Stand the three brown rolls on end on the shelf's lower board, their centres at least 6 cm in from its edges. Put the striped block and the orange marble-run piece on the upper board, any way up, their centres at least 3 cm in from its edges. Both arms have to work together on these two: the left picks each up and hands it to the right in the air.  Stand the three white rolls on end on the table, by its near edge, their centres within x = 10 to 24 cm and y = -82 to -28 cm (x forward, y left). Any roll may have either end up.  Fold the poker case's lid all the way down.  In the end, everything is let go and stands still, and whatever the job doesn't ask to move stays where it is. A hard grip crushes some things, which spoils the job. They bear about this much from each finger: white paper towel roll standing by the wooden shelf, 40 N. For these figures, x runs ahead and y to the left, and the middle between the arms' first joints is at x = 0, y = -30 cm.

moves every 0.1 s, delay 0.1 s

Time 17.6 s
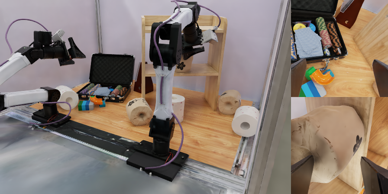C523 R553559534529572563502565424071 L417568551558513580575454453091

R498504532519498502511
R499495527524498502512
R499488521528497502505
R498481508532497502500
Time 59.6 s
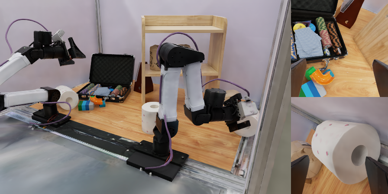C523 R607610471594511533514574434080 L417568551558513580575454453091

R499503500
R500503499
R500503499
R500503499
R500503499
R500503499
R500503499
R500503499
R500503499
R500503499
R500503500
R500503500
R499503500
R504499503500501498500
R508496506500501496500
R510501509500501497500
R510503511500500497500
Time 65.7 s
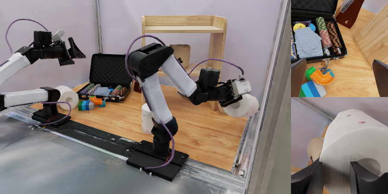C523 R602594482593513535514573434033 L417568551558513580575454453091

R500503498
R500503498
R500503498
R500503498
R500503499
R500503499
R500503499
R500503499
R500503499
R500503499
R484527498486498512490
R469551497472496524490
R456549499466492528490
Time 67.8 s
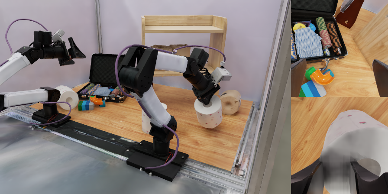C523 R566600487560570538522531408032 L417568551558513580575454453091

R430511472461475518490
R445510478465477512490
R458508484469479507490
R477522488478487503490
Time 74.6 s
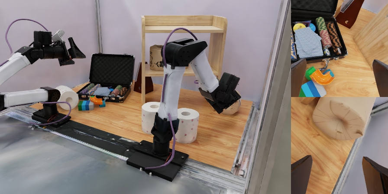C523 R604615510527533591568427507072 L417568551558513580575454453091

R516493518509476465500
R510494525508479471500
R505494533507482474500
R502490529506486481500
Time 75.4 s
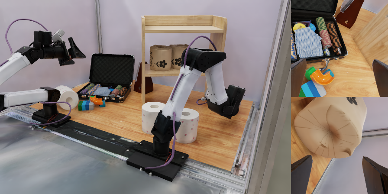C523 R609618517517521596539409513072 L417568551558513580575454453091

R497491509503494496500
R497493508502494497500
R497497506501496498500
R497502503
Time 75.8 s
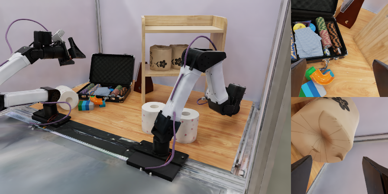C523 R609614520513518598534407512072 L417568551558513580575454453091

R498505501
R499504499
R500503498
hold
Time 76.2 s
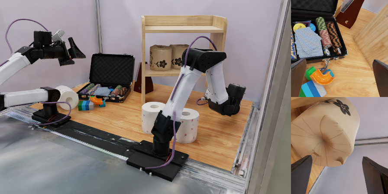C523 R609615520512518598534407513072 L417568551558513580575454453091

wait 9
R503504503499501503500
R506508508498501504500
R509508513498500504500
R511507518499499504500
R513504520
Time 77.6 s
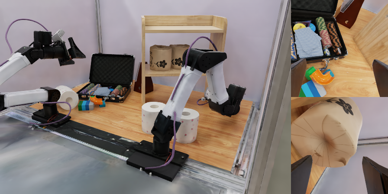C523 R610617522511519598536408514072 L417568551558513580575454453091

R513502519
R512502519
R511501518
R510502518500500502500
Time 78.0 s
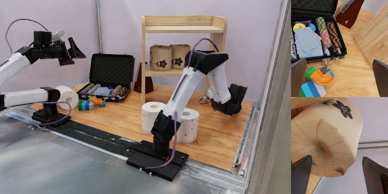C523 R613617527510519598535407514072 L417568551558513580575454453091

R509502517
R509502516
R508502515
R508499514501501501500
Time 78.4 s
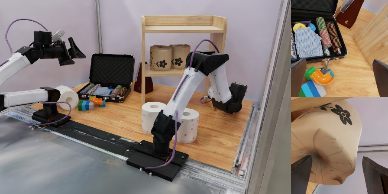C523 R614617530510519598534407514072 L417568551558513580575454453091

R509497514501501500500
R505502509501500500491
R501506505501500500491
R501507505501500501483
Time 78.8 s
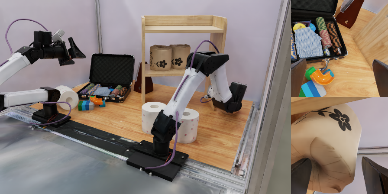C523 R615618533509518598534407514067 L417568551558513580575454453091

R503504507501500501489
R503503506500500501460
R502506506499500503460
R501508505499500504460
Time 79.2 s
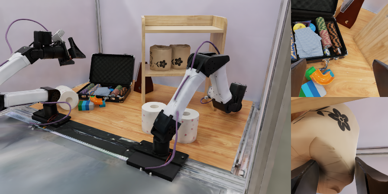C523 R616617533510516598531406513044 L417568551558513580575454453091

R499509505498500504461
R499510504498500505462
R499510505498500505463
R499510504498499505463
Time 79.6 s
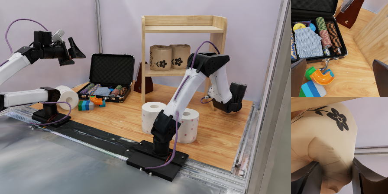C523 R616617533510516598531406512038 L417568551558513580575454453091

R496503495497498507490
R494496485495497509490
R498477481496498507490
R502459478498498504490
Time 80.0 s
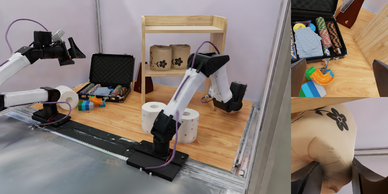C523 R616616534509517598532406513038 L417568551558513580575454453091

R505449477
R508441478502500498490
R508445485504500494490
R506449492506499490490
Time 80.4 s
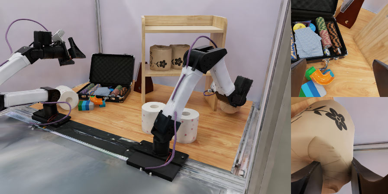C523 R616612527508525596544412519035 L417568551558513580575454453091

R505453498507498488490
R505456499507498488490
R506455499507498487490
R506454500508498487490
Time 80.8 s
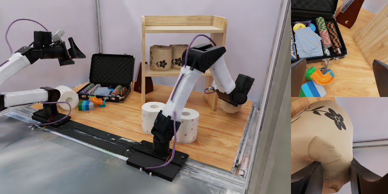C523 R616612527508526596545413519035 L417568551558513580575454453091

R506455500508498487490
R506461500507498488490
R505474501505498491490
R502489501502499495490
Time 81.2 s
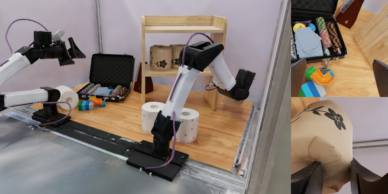C523 R618600527509518598536408514034 L417568551558513580575454453091

R500502501
R500507500
R500508500
R500508499
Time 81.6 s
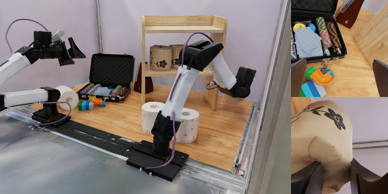C523 R618598527508517598534407513034 L417568551558513580575454453091

R500507499
R500507499
R500507499
R500507499
R500507499
R500507499
R500507500
R500507499
R500507499
R500507499
R500506500
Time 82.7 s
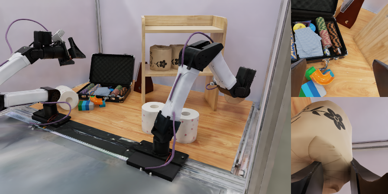C523 R618598527509517598534407514034 L417568551558513580575454453091

R499506500
R499505500
R499504499
R499503499
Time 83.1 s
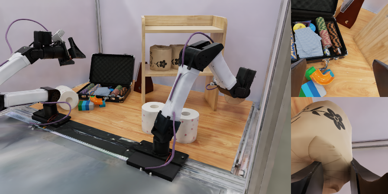C523 R618599527509518598534407514034 L417568551558513580575454453091

R499502500
hold
hold
hold
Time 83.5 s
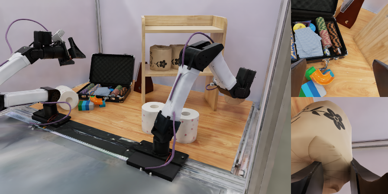C523 R618600527509518598535407514033 L417568551558513580575454453091

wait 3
R500509489493510518490
R500518478485521537490
R496506470482528546490
R492481467484532545490
R490452469488533538490
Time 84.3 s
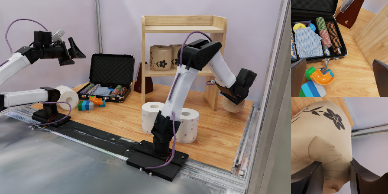C523 R617609521516536592563425518033 L417568551558513580575454453091

R486443470490534535490
R479445471491534535490
R472449471492535535490
R466451473495536535490
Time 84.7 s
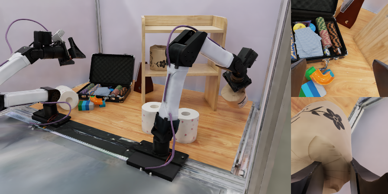C523 R615595513529552580586449502033 L417568551558513580575454453091

R461449475498537535490
R459447481503538534490
R458446485506538534490
R457449490509538533490
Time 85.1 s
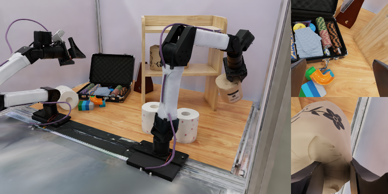C523 R605582507535567566593481469033 L417568551558513580575454453091

R457452493511538533490
R458456495512539533490
R459459497513539533490
R460459498513540532490
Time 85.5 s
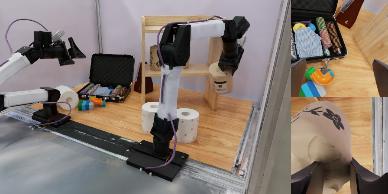C523 R596573506535573559579511439033 L417568551558513580575454453091

R461460500513540531490
R463462500513541531490
R465464501512541530490
R469469500511542530490
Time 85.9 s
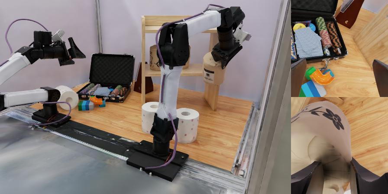C523 R587565507534577554551533421033 L417568551558513580575454453091

R472472501511543529490
R479478510509541526490
R484483518508538524490
R491487539507525514490
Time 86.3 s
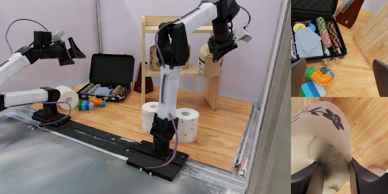C523 R580559508533581549510548413033 L417568551558513580575454453091

R496491554506513506490
R499494562506506500490
R502493563507503498490
R499503542503507501490
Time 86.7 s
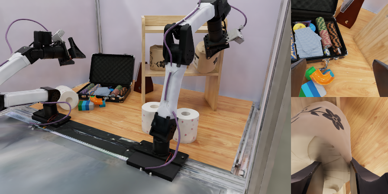C523 R578560524530583547496551414033 L417568551558513580575454453091

R496509524501510504490
R496506508500510504490
R497505502499508503490
R498504500499505502490
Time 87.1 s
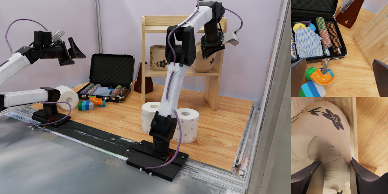C523 R577562532530583547490552415033 L417568551558513580575454453091

R498503500499503501490
R498503500499503501490
R497503500
R498502500
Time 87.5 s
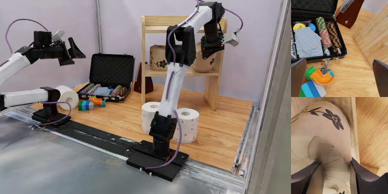C523 R577562533531583546488552415033 L417568551558513580575454453091

R498502499
R498502499
R498502499
R498501499
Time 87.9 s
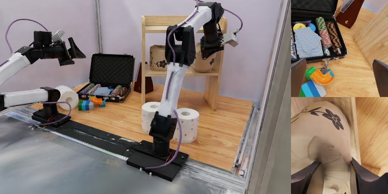C523 R577562533532583546486552415033 L417568551558513580575454453091

R498501499
R499501499
R499501499
R499501499
R499501499
R499501499
R499501499
R499501499
R499501499
R499501499
R499501499
R499501499
R499501499
R499501499
R499501499499499501517
R499501499499499501517
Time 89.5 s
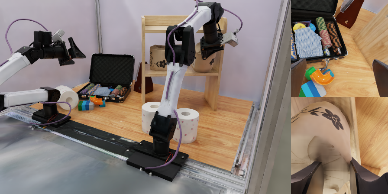C523 R577562533532583545486551415033 L417568551558513580575454453091

R499501499499499501516
hold
hold
R501499501
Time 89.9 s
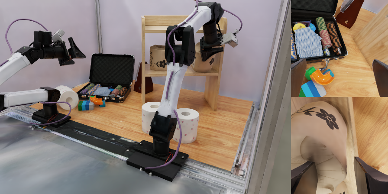C523 R576563532531584544486550415048 L417568551558513580575454453091

R501499501
R506489514511500497515
R511480527522500494515
R511482533527500494524
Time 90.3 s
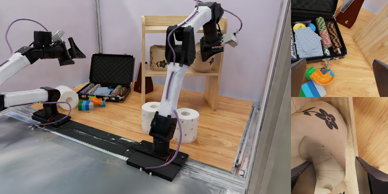C523 R577563533531583546487551415057 L417568551558513580575454453091

R509481533530501494514
R510483531529502494521
R511483530529502494512
R509477521532502494511
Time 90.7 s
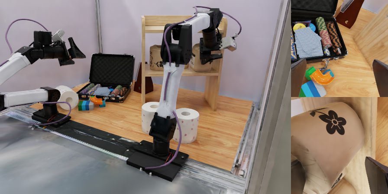C523 R577565541532573561490566426083 L417568551558513580575454453091

R507470512535501494500
R503466497535502494500
R502463488535502494500
R501464485535503493500
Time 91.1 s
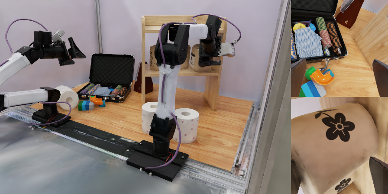C523 R577566543533557576491582443091 L417568551558513580575454453091

R501466485535502493500
R501472489535502493500
R501477492535501493500
R501476496528501493500
